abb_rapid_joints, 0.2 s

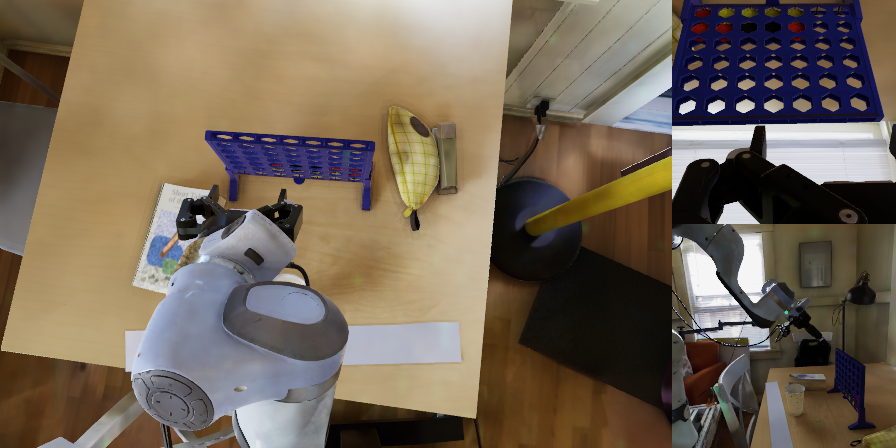R joints 38 -5 -25 -138 -70 165 84, 580 150 303, 66 -8 -74, 12 99 1, 88. Camera 420 41 968, 16 -1 -99, -6 -100 0
MoveAbsJ [37.6,-5.1,-24.8,-138.0,-70.4,164.7,84.4], vmax, fine, tool0;
g_MoveTo 87.6;

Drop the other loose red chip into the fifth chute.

MoveAbsJ [37.6,-7.1,-24.0,-139.6,-70.6,162.4,84.4], vmax, fine, tool0;
g_MoveTo 87.3;
